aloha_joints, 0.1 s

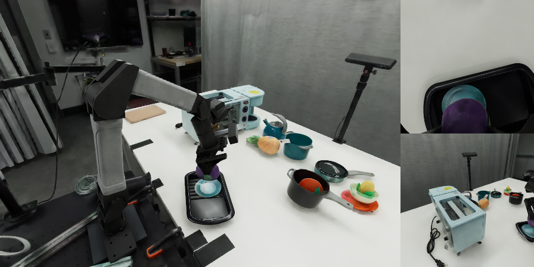R joints 5 100 70 -47 15 44, 333 13 102, 24 -24 -94, -66 -75 2, 58. Camera 15 -458 564, 46 74 -49, 84 -54 -3
[0.081, 1.740, 1.216, -0.813, 0.258, 0.768, 0.78]

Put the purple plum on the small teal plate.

[0.081, 1.747, 1.209, -0.804, 0.251, 0.765, 0.70]
